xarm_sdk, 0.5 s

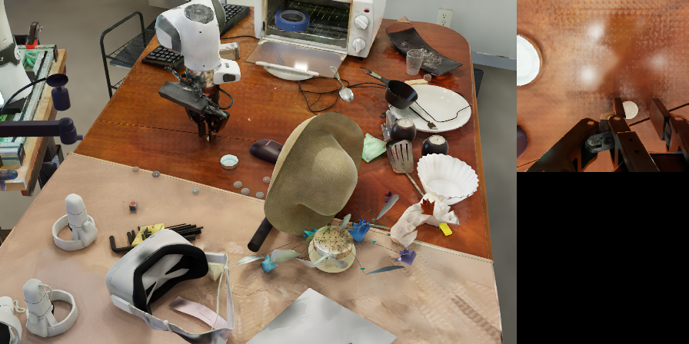R 510 -77 18, 0 0 -100, -77 64 -1, 31. Camera 560 -1400 1009, 5 76 -65, 100 -6 0
arm.set_servo_cartesian([509.8, -76.9, 18.0, -179.7, 0.0, -129.6])
arm.set_gripper_position(302)

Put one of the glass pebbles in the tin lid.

arm.set_servo_cartesian([514.5, -77.6, 14.6, -179.2, 0.3, -129.6])
arm.set_gripper_position(307)
